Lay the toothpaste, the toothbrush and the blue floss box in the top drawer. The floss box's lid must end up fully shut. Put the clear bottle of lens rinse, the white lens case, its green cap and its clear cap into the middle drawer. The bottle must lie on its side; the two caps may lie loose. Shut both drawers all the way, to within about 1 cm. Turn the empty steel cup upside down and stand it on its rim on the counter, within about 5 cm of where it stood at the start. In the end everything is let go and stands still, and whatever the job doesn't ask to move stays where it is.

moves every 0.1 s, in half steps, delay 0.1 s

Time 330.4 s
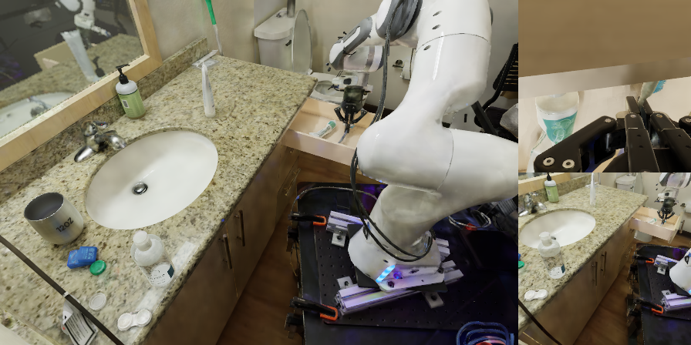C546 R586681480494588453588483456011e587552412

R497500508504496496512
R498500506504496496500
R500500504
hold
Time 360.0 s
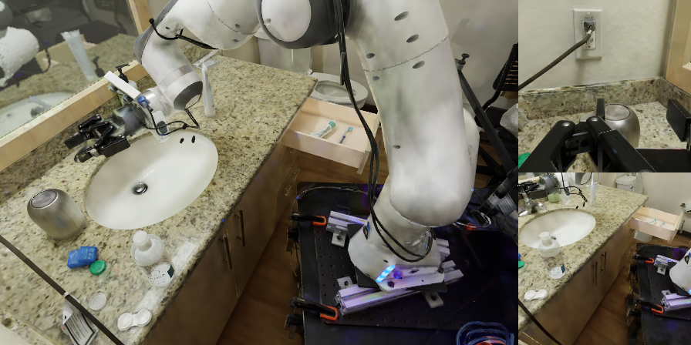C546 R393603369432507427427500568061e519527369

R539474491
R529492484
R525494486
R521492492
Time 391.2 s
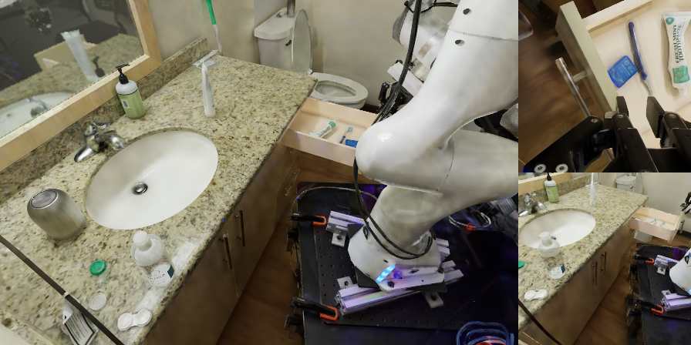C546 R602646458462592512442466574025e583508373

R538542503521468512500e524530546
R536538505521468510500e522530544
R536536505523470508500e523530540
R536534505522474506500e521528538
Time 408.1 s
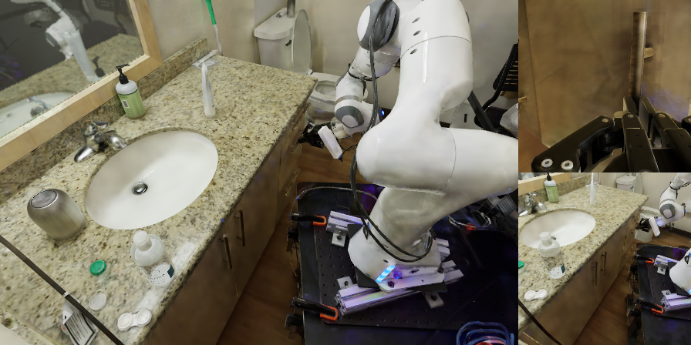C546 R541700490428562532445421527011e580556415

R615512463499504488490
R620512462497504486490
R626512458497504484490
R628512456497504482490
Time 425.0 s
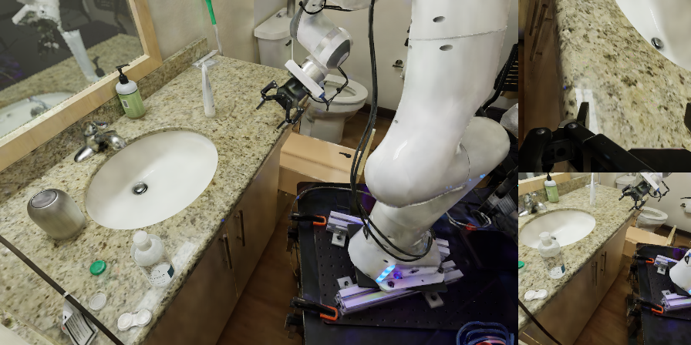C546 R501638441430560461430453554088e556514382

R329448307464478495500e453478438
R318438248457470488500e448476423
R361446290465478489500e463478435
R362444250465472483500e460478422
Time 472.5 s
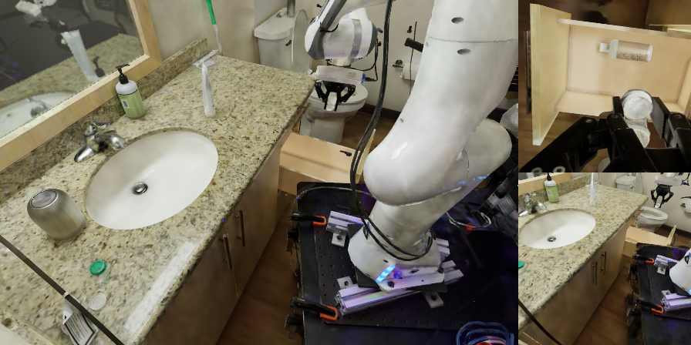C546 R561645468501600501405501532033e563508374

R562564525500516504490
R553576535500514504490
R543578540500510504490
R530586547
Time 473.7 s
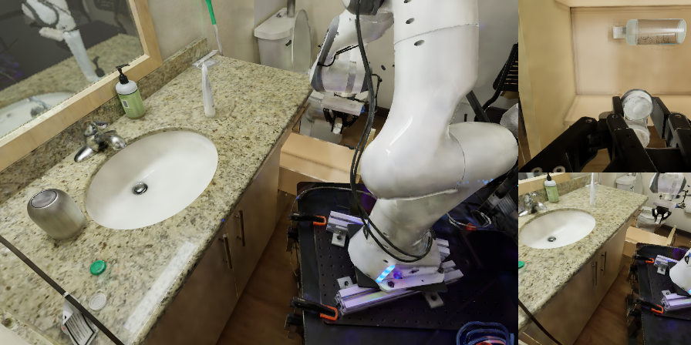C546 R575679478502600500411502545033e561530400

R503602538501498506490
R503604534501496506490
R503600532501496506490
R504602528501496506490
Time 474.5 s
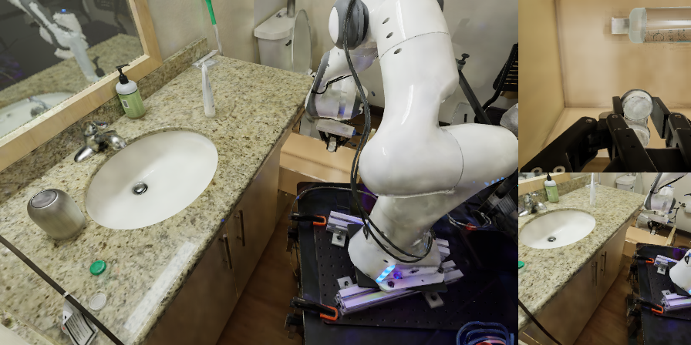C546 R575707481502600500411502545033e562552413

R502602520501498506490
R502604520501498506490
R502606520503498506490
R502604520503498506490
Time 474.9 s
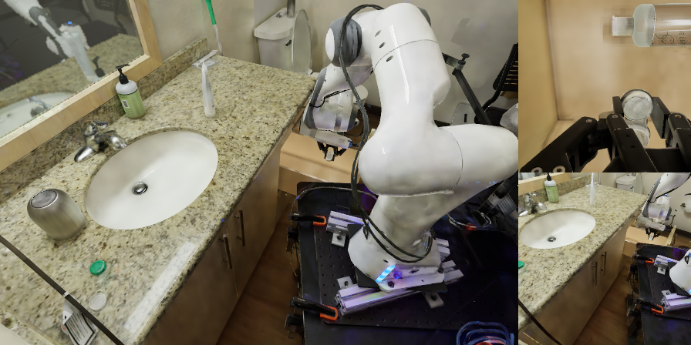C546 R575721481502600499411502545033e563564417

R502606520503498506490
R502608520501498506490
R502588520501498506490
R502582520503498506490
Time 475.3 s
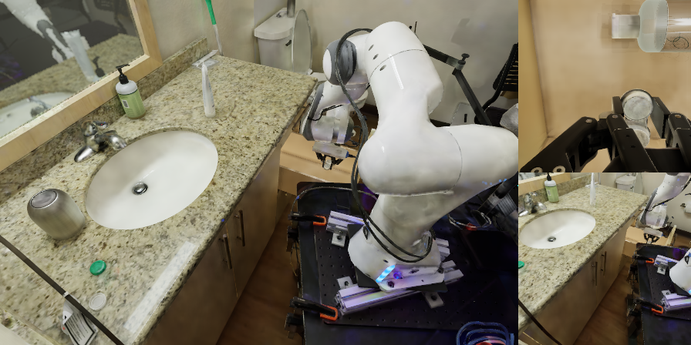C546 R575733481502600499410502544033e563575418

R502576520503498506490
R502568520503498506490
R503562518
R503554516
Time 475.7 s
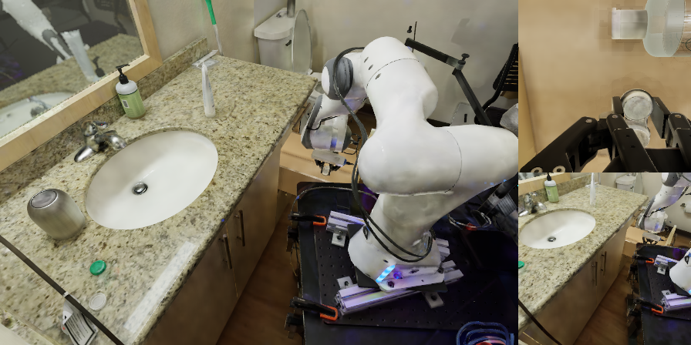C546 R575745482502600500410502544033e564586418

R503546516
R501536514
R501530514
R501522512500500504522
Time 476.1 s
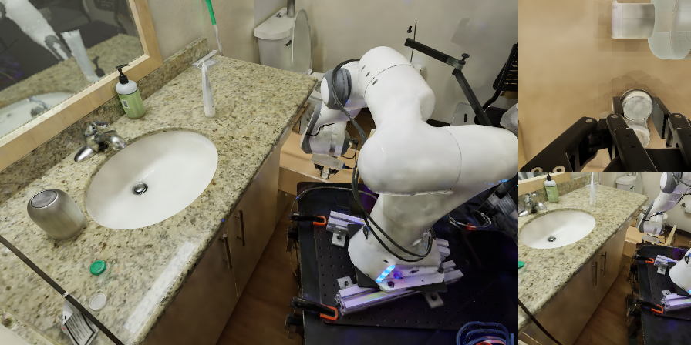C546 R575750482502600500410501544033e565592418

R501514510500500504522
R503510508500500504522
R503506506500500504516
R504506504500500504507
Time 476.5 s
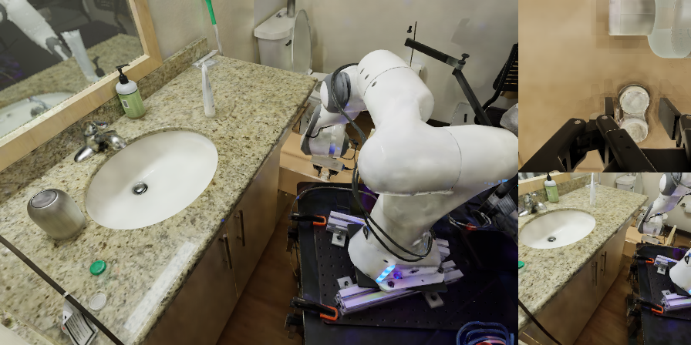C546 R575752483502600501410501543047e565595418

R504506504
R504506502
R502504502
hold
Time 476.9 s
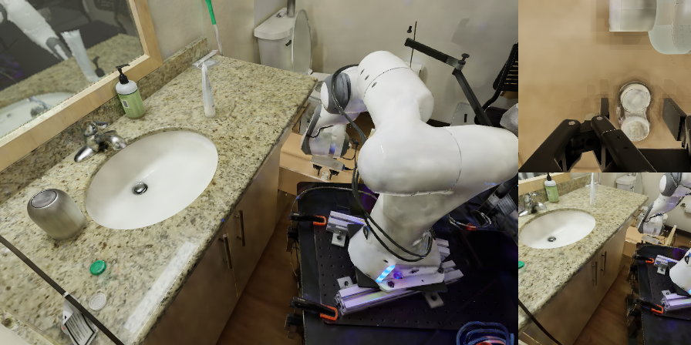C546 R576753484501600501410500544055e565595417

hold
R496500500
R496500498
R498482498
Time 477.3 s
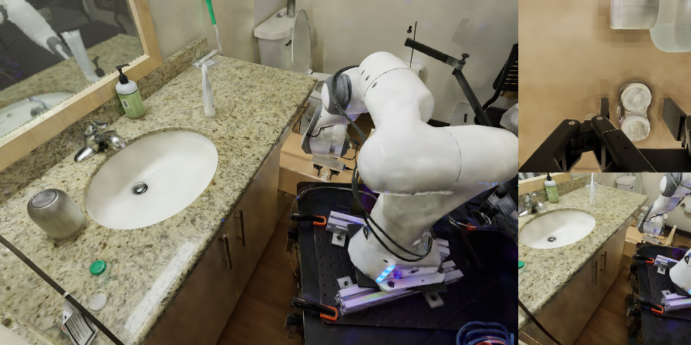C546 R576753484500600501410500543055e566596417

R500464498
R500432498
R500402496
R501364490
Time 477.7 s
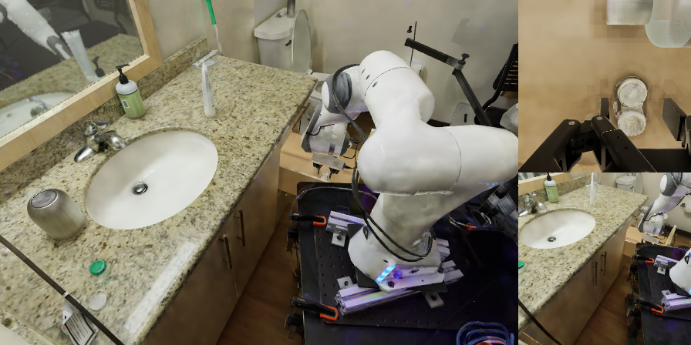C546 R575751486500600502410499543055e566593418

R501336482
R500318472
R499356464494502500500
R500354456492502499500
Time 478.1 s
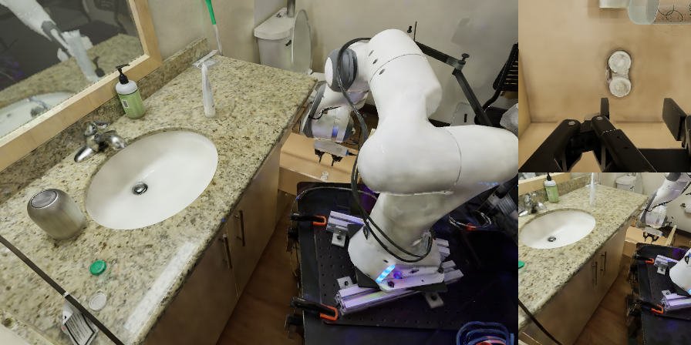C546 R575733490499600504410498543055e566578419

R500350452492500497500
R502336454494500496500
R504322456496498496500
R504360456496498496500
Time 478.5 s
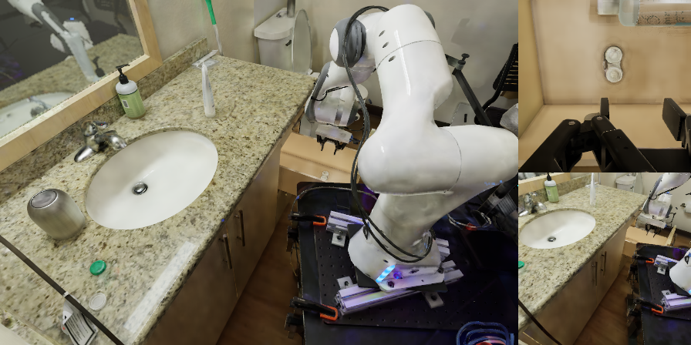C546 R575714490498600503410497543055e565561416

R506360454496496496500
R508356454497490494500
R510342457499484494500
R509328459501476492500
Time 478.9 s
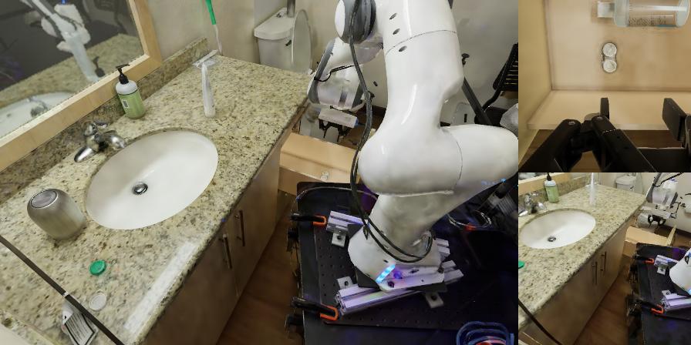C546 R574695489497600503409496541055e565545410

R507366458500482494500
R508364454502478494500
R506362454502472494500
R504348456505464492500
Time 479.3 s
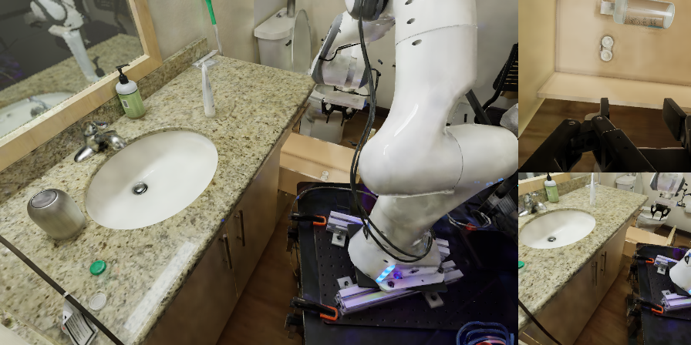C546 R574676489497600505405495530055e565531402

R483342458505458492500
R463342459506454495500
R441374457504458494500
R429406458504462494500
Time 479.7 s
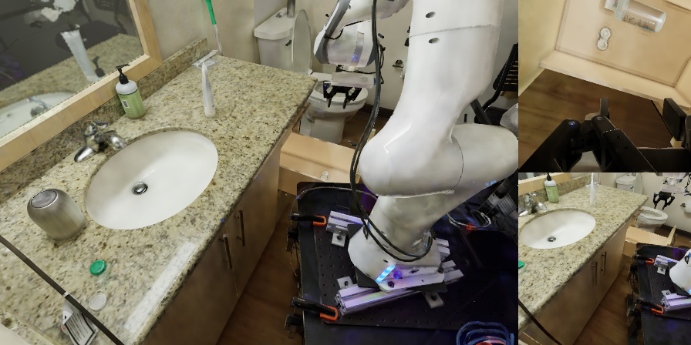C546 R571655490496600508401495510055e566520392

R429438460502468494500
R451464464500478496500
R463480467500484496500
R470486469500486494500
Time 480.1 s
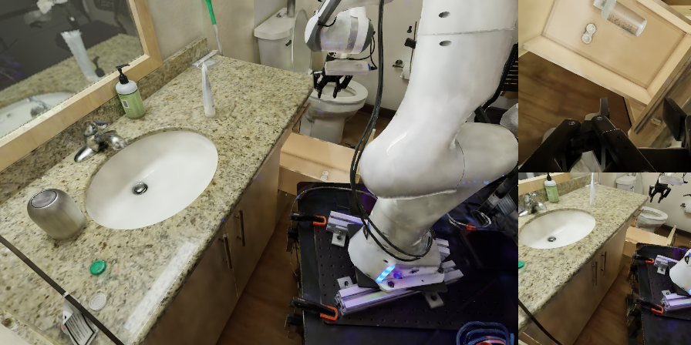C546 R559645488495599510400495494055e564515385

R472488472500488494500
R472488474500490494500
R476486474500492496500
R482486476500494496500
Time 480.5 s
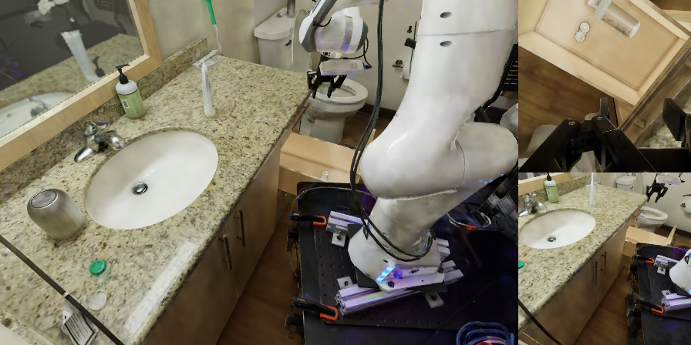C546 R554645487494599509401495488055e563514384

R488486477500494494500
R488486477500494494500
R488486477500494494500
R490488479500496496500
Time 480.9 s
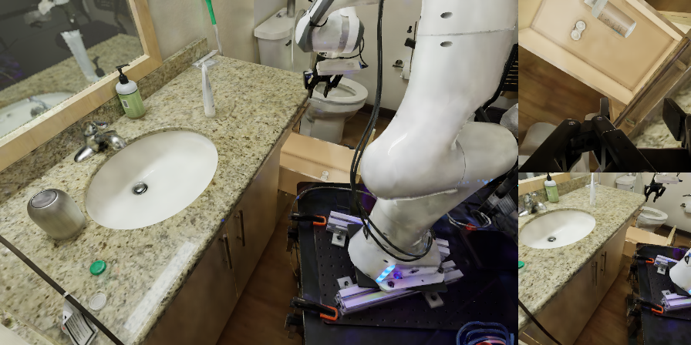C546 R551644487494599509401495485055e562514384

R496488480
R502488480
R504488480
R506488480
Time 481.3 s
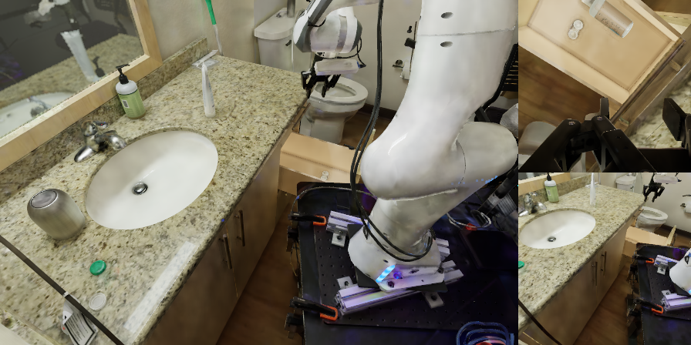C546 R549644487494599509401495484055e562514383

R506490480
R503494482
R503496486
R502500494
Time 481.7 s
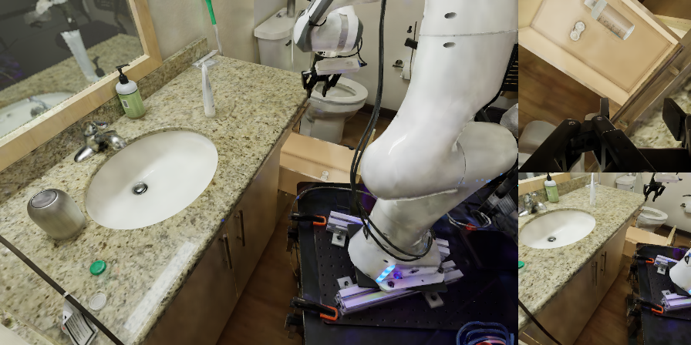C546 R550643485495599509402497482055e562513382

hold
R504502504
R501502506
R501502506
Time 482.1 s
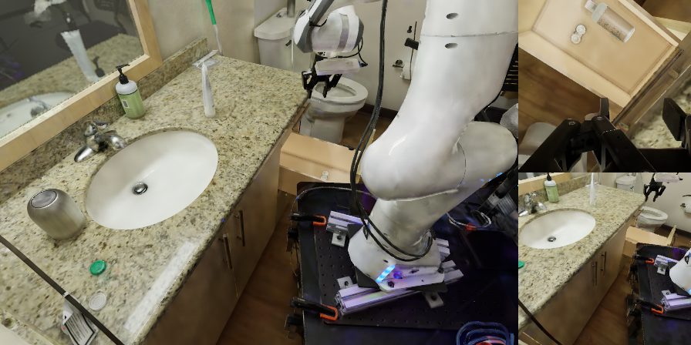C546 R550642484495599509401497483055e562512381

R500502506
R500502506
R500502506
R500502506
R500502506
R500502506
R500502506
R500502506
R500504504
R500504504
R500504504
R500504504
hold
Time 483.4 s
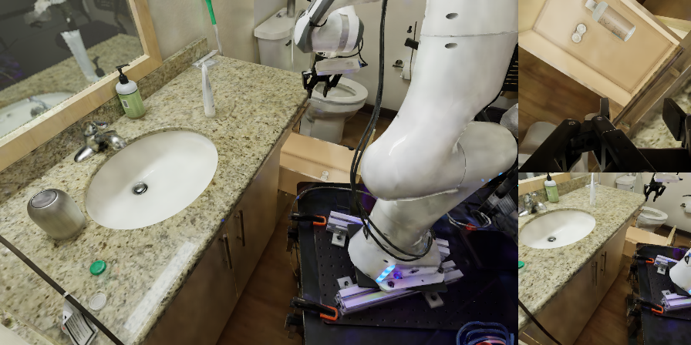C546 R550643484496599510401497484055e562512381

hold
hold
hold
hold
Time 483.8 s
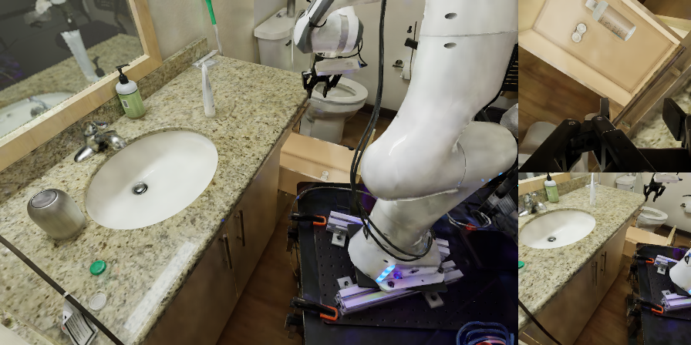C546 R550643485496599510401497484055e562513381

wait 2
R488498497500496500500e496500498
R452496492500488500500e486500495
R401492486500476500500e473500492
R338488473500460500500e457500486
R281486452500444500500e442500479
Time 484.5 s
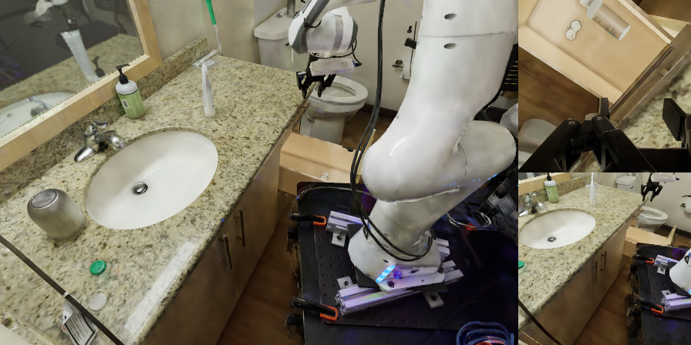C546 R542642484495599510402497478055e560513381

R232482422500432500500e430500470
R303488434500446500500e448500476
R287484408500440500500e444500469
R265482376500430500500e441500461
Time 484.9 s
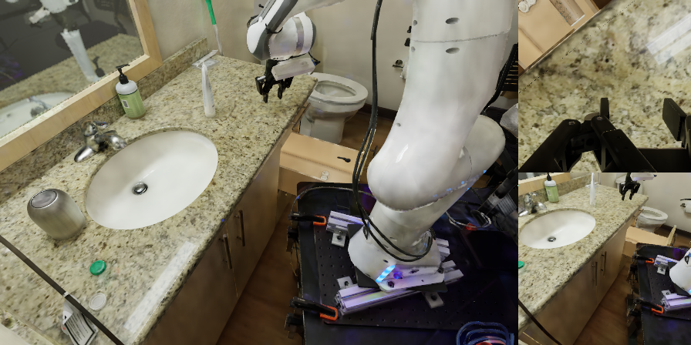C546 R505640474492599510412498452055e550513377

R324484399498444500500e456500470
R283482354498432500500e447500458
R263478306500420500500e440500443
R324484345500436500500e455500456
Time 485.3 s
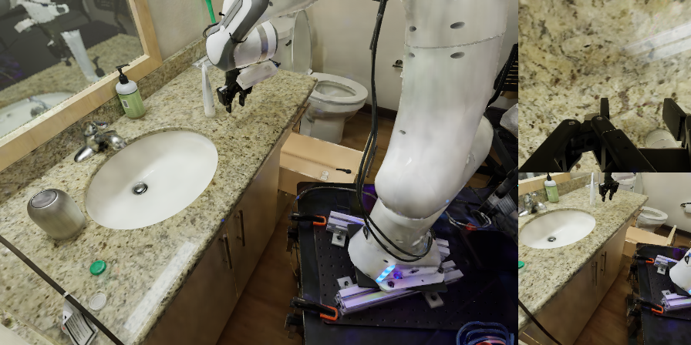C546 R472638456488599508432498427055e541513371

R304480295500428500500e451500442
R304478251500420498500e451500432
R359482308500436498500e466500449
R353478259500430500500e465500435
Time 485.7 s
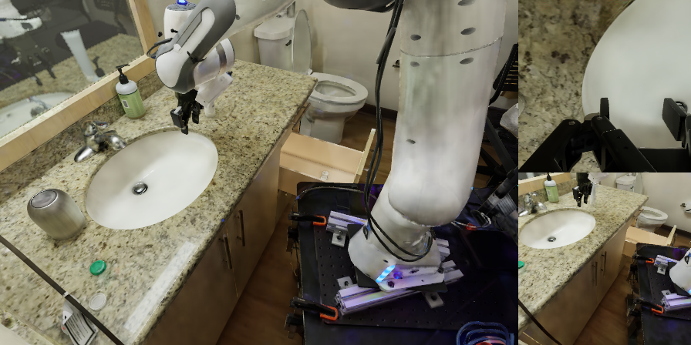C546 R440635423485599504462498408055e534513361

R366478228500422500500e468500427
R409482294500438498500e478500446
R414480258500434498500e479500436
R431480241500432498500e483500434
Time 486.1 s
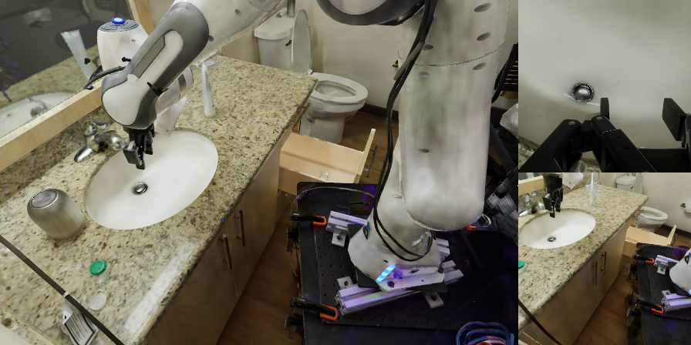C546 R419632384483599500494499400055e528513350

R443478216500426500500e488500429
R465484290500444500500e492500447
R482486306500448500500e496500452
R495488339500454498500e499500460
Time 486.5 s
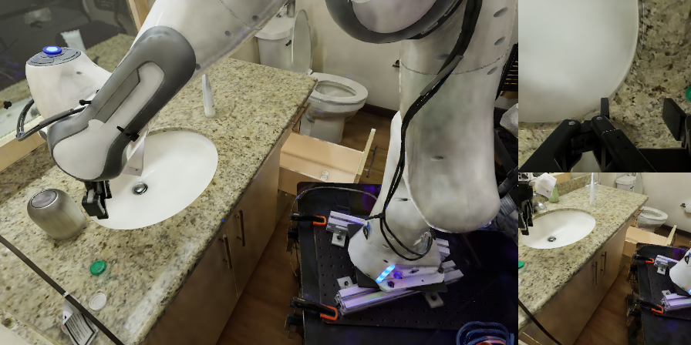C546 R410629344482598495525499403055e527513340

R502488356500458498500e501500464
R505490388500466498500e500500474
R505494436500478498500e501500486
R506496478500486496500
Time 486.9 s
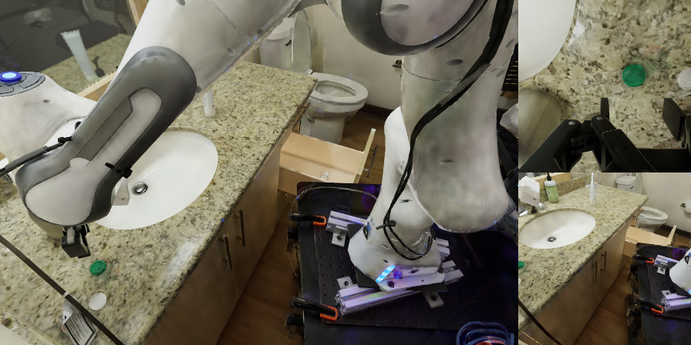C546 R409628324483598492541500409055e526513335

R504498504500492496500
R503498508500494496500
R503498508500494498500
R505498508500494498500
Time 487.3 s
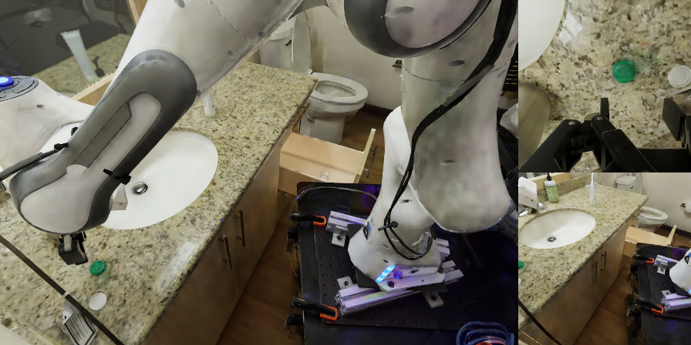C546 R409628321483598492544500410055e526513334

R503498506
R504498504
hold
R502498494
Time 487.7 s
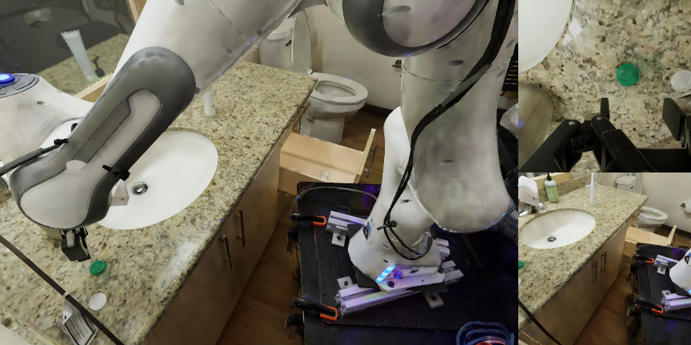C546 R409628322484598492546500411055e526513334

R502498494
R502498494
hold
hold
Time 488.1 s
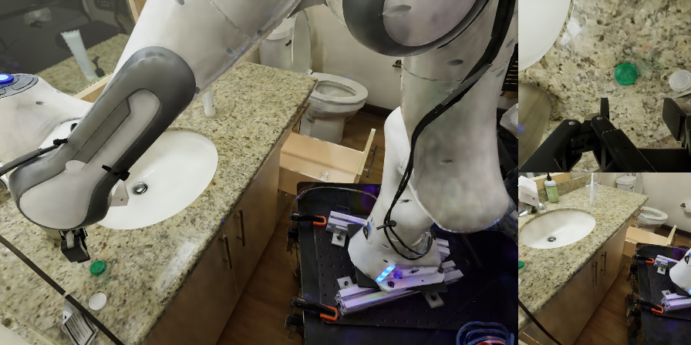C546 R409628321484598492546500411055e526513334

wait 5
R500516498
R498532498
R496556498
R494576498
R492568497
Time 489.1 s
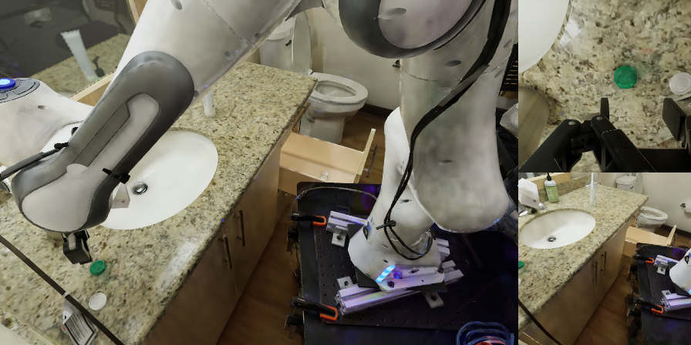C546 R410630321485599492546499411055e525514334

R490566497
R488558497
R488546497
R488542497
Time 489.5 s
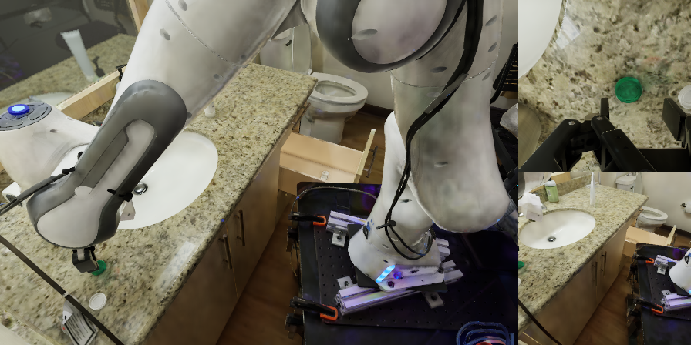C546 R410639321486599492546499411055e521516334

R490538497
R488534497
R488532497
R488530497
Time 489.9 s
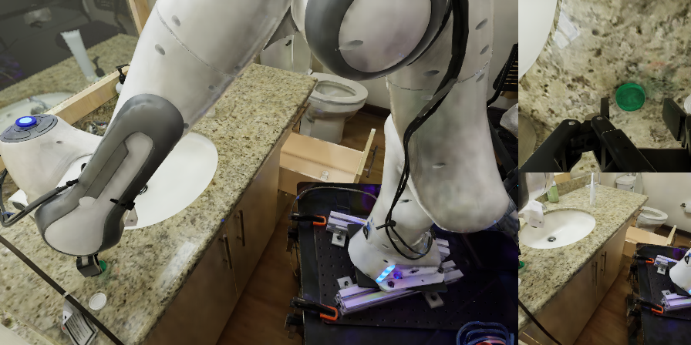C546 R409643321486599492546499411055e519518334

R488526497
R488526497
R488526499
R488522499
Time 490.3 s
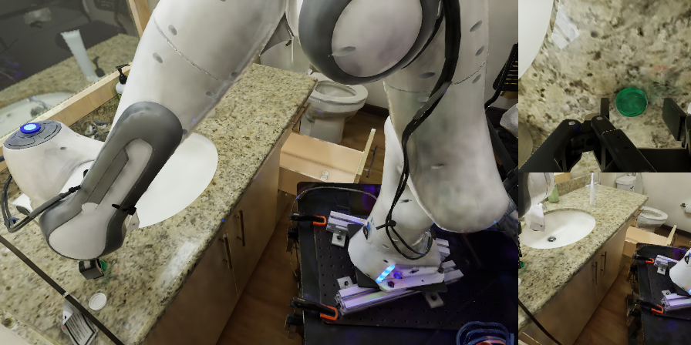C546 R409646321486599492546499411055e518519334

R488518499
R488514499
R488512499
R490510497
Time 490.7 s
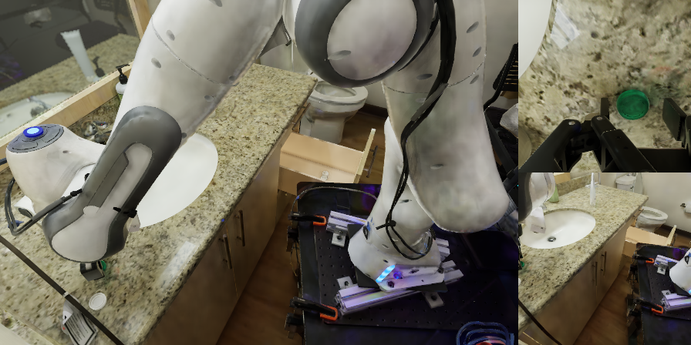C546 R409647321485599492546500411055e517520334

R494508498
R496504498
R496500498
R498498498
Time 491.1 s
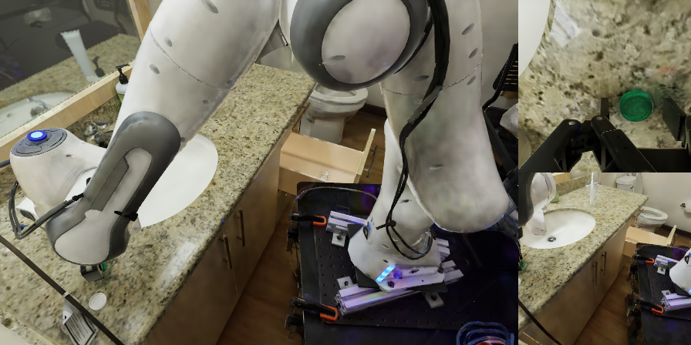C546 R408648321484598492546500411055e516521334

hold
hold
hold
hold
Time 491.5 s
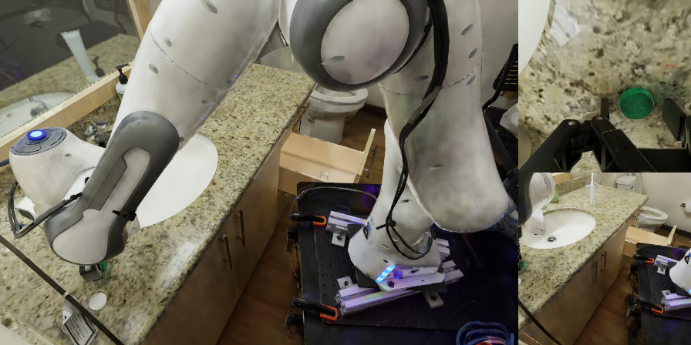C546 R408648321484598491546500411055e516521334

R502500498500500498460
R502500500500500498460
R502500500500500498460
R502500500500500498460
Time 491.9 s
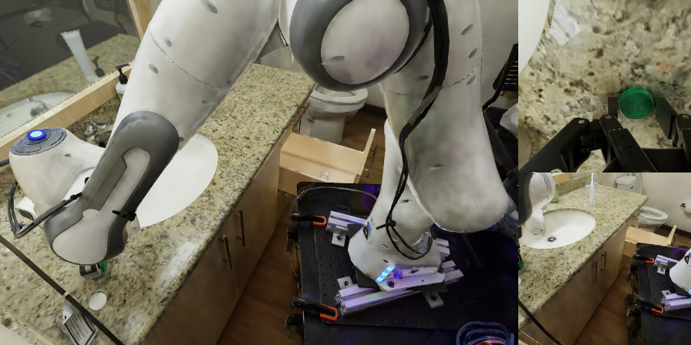C546 R408648321484598491546500411038e516521334

R502500500500500498467
R502500500500500498468
R502500500500500498468
R500500500500500500468
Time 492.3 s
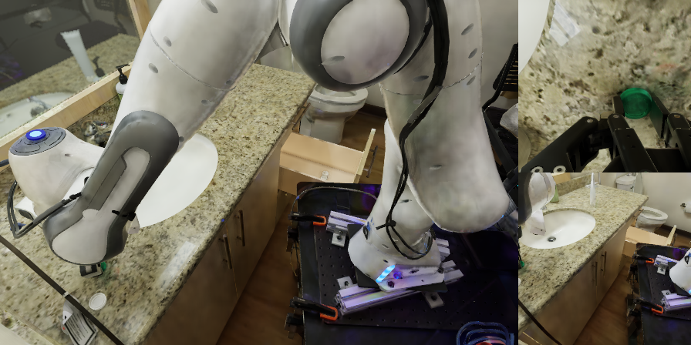C546 R408648321484598491546499411031e516521334

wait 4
R500490500
R500480500
R502462502
R508444503
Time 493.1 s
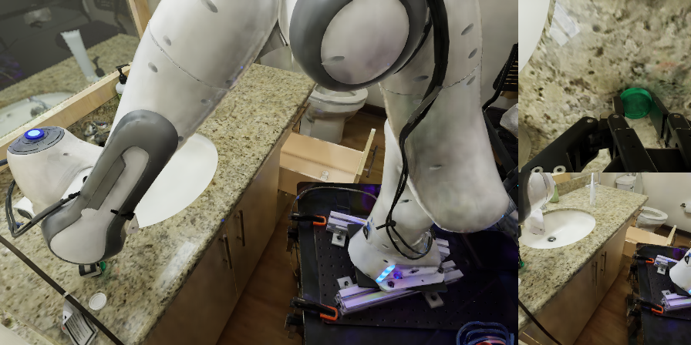C546 R407648321484598491546499411031e517520334

R529416512
R548396524
R573384538
R596382550
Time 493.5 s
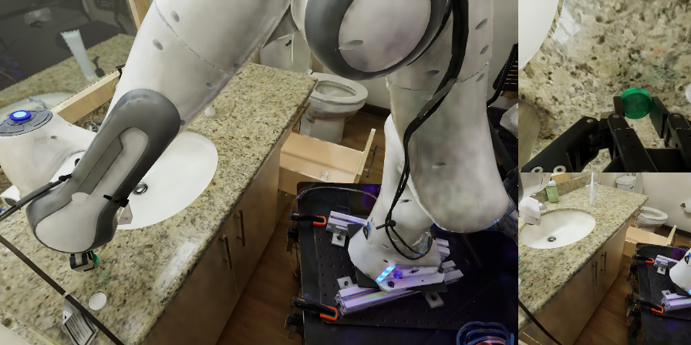C546 R407638321484598491546499411031e521517334

R589414543
R574448530
R553478516
R539496509
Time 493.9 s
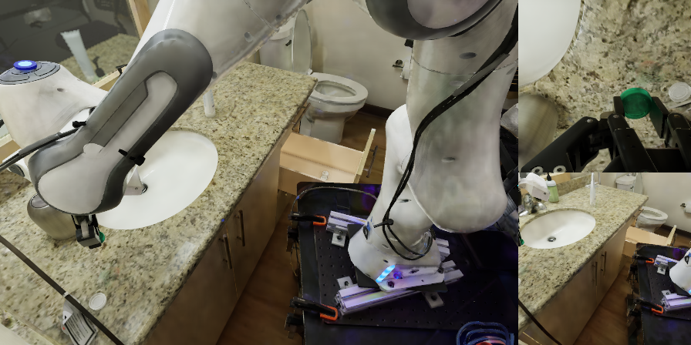C546 R415626326484598491546499411031e531510336

R529502508
R523500508
R517494507
R511490507
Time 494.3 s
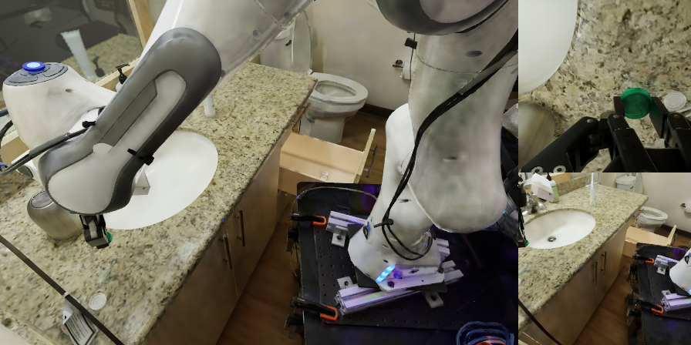C546 R418627326485599491546499411031e533509336

R506490504
R500494502
hold
R496504500
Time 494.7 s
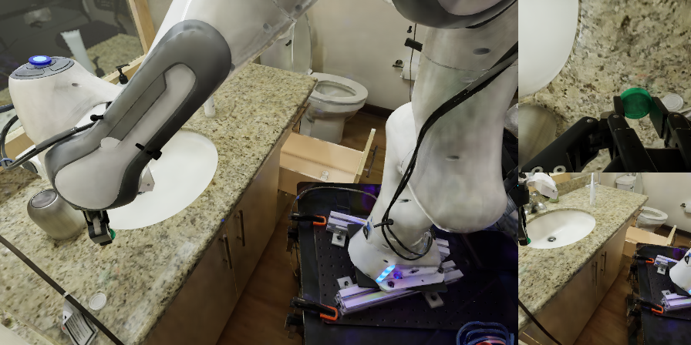C546 R420625327485598491546499411031e535508336

R494506500
R494504500
R494504500
R494504500
R494504500
R494504500
R494504500
R494504500
R494502500
